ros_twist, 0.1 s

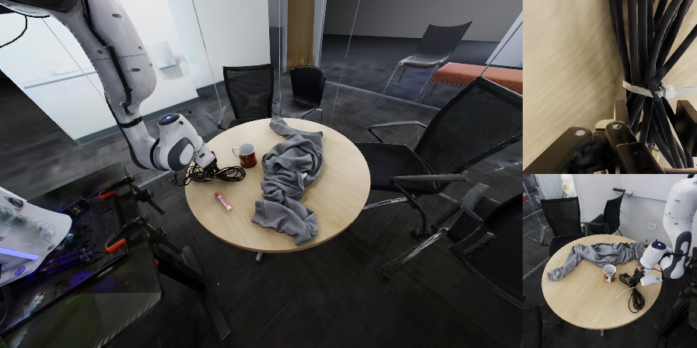R 489 98 40, 22 14 -97, 66 71 25, 40. Camera 341 -501 589, 39 57 -72, 76 -64 -10

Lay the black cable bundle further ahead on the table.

twist: {linear: {x: -0.005, y: -0.001, z: 0.000}, angular: {x: 0.00, y: 0.00, z: 0.00}}
gripper: {position: 0.000}
